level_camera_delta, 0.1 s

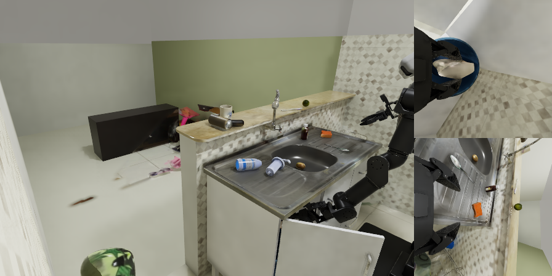R 1086 519 1640, -67 57 47, 57 0 82, 92. L 424 942 1086, -73 62 30, 26 -15 95, 54. Camera 1346, 0 36 93, 100 0 0

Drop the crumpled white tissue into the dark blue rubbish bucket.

L500500500500500500459
